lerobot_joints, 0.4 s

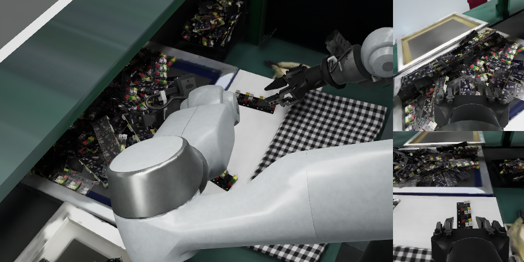R joints 82 -64 -151 120 28 -33 9, 382 -245 42, 73 11 -67, 12 -99 -2, 54. L joints -10 -68 85 -85 -90 7 -47, 598 -28 77, 76 -24 -61, -45 -87 -22, 54. Camera 149 550 889, 30 -56 -77, -88 -47 0
{"right_j1.pos": 82.0, "right_j2.pos": -64.3, "right_j3.pos": -150.6, "right_j4.pos": 120.2, "right_j5.pos": 27.5, "right_j6.pos": -32.6, "right_j7.pos": 9.1, "right_grip.pos": 60, "left_j1.pos": -9.6, "left_j2.pos": -68.3, "left_j3.pos": 84.6, "left_j4.pos": -84.9, "left_j5.pos": -89.8, "left_j6.pos": 7.0, "left_j7.pos": -47.0, "left_grip.pos": 60}

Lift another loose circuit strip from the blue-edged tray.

{"right_j1.pos": 82.0, "right_j2.pos": -64.3, "right_j3.pos": -150.6, "right_j4.pos": 120.2, "right_j5.pos": 27.5, "right_j6.pos": -32.6, "right_j7.pos": 9.1, "right_grip.pos": 60, "left_j1.pos": -9.2, "left_j2.pos": -69.2, "left_j3.pos": 84.7, "left_j4.pos": -83.8, "left_j5.pos": -89.6, "left_j6.pos": 7.3, "left_j7.pos": -47.1, "left_grip.pos": 61}
